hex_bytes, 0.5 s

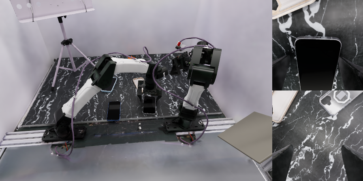R 241 571 839, -59 54 60, 72 2 70, 84. L 77 703 716, 0 97 25, 100 2 -7, 85. Camera 719, 0 66 75, 100 0 0

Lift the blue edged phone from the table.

7F57EC80A8137FD8070068048097FD80A8127F85BA
